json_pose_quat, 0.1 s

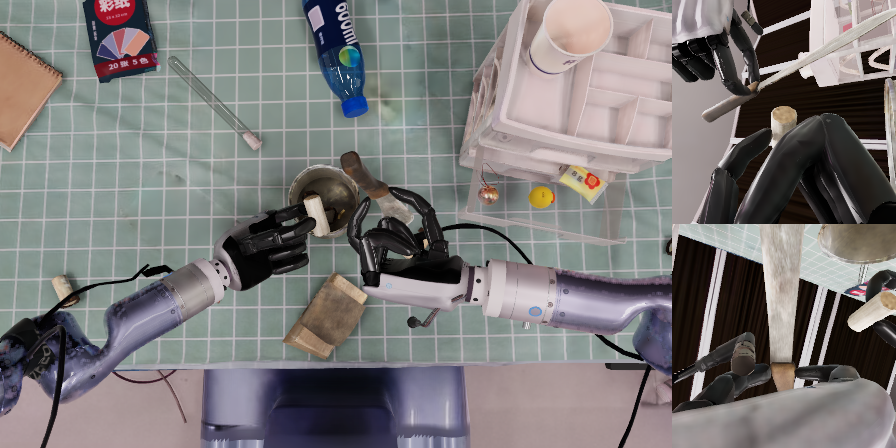R 441 -60 252, 92 32 -23, -37 90 -22, 22, tips 2 96 116, -12 117 143, -13 78 80, -33 85 79, -50 86 72. L 423 13 174, 52 -74 43, 47 -17 -87, 20, tips 13 95 115, 35 115 141, 29 86 80, 43 86 70, 61 88 61. Camera 347 -27 801, 11 2 -99, 3 -100 -2
{"right": {"position": [0.441, -0.060, 0.252], "rotation": [0.621, -0.220, 0.751, 0.033], "gripper": 0.022, "thumb": [0.002, 0.096, 0.116], "index": [-0.012, 0.117, 0.143], "middle": [-0.013, 0.078, 0.080], "ring": [-0.033, 0.085, 0.079], "little": [-0.050, 0.086, 0.072]}, "left": {"position": [0.423, 0.013, 0.174], "rotation": [0.368, -0.087, 0.527, -0.761], "gripper": 0.020, "thumb": [0.013, 0.095, 0.115], "index": [0.035, 0.115, 0.141], "middle": [0.029, 0.086, 0.080], "ring": [0.043, 0.086, 0.070], "little": [0.061, 0.088, 0.061]}}

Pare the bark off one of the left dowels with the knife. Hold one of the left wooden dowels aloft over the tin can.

{"right": {"position": [0.428, -0.102, 0.234], "rotation": [0.567, -0.118, 0.815, 0.038], "gripper": 0.000, "thumb": [0.002, 0.095, 0.116]}, "left": {"position": [0.419, 0.023, 0.175], "rotation": [0.384, 0.028, 0.529, -0.757], "gripper": 0.000}}
